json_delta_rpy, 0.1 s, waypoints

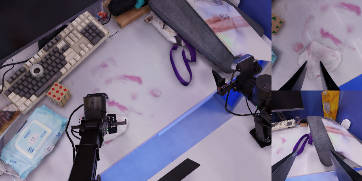R 244 -291 113, 96 3 -27, 2 -100 -5, 88. L 296 158 43, 37 -16 -91, -41 -91 0, 30. Camera -77 236 1122, 36 -20 -91, -49 -87 0

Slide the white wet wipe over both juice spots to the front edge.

{"right": {"position": {"x": 0.0, "y": 0.0, "z": 0.1}}, "left": {"position": {"x": -20.8, "y": 43.0, "z": 47.2}, "rotation": {"roll": -2.8, "pitch": -8.0, "yaw": 7.0}, "grip": 1.00}}
